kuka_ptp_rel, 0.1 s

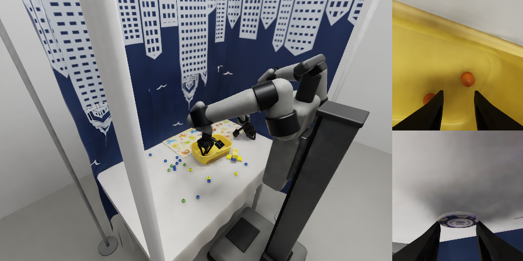R joints -71 27 -112 -71 72 65 -13, 289 -312 14, -35 -37 -86, 72 -69 0, 39. L joints -63 28 -84 -84 -35 -26 -67, 390 68 38, -5 15 -99, -13 98 16, 34. Camera -187 735 772, 59 -60 -55, -72 -70 0

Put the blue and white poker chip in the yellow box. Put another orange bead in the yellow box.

R: PTP_REL {A1 -1.74, A2 0.67, A3 -0.11, A4 -1.86, A5 0.44, A6 0.48, A7 -0.21}
R: GRIP(30.1)
L: PTP_REL {A1 -1.59, A2 1.07, A3 0.01, A4 -1.86, A5 1.95, A6 0.52, A7 -1.44}
L: GRIP(34.5)
